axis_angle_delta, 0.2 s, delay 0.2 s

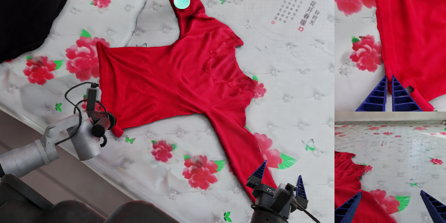R 445 -217 167, 95 14 -27, 14 -99 -1, 103. L 316 366 31, 43 27 -86, 51 -86 -1, 10. Camera 143 -14 1185, 25 16 -95, 54 -84 0

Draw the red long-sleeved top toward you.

left position: -6.8 -2.6 0.0; rotation: -0.06 0.11 0.99 3.8; gripper: 0.0
